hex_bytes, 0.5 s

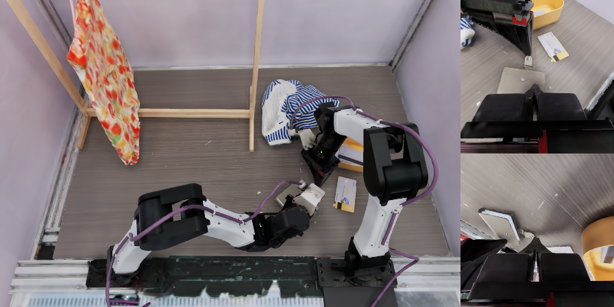R 237 934 432, -23 96 -17, 76 29 58, 0. L 187 920 340, 63 43 64, 72 -3 -69, 0. Camera 960, -2 87 50, 100 3 0

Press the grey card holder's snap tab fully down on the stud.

7FA7F67FE7FA7EC80BFFF800800800800800800FFF
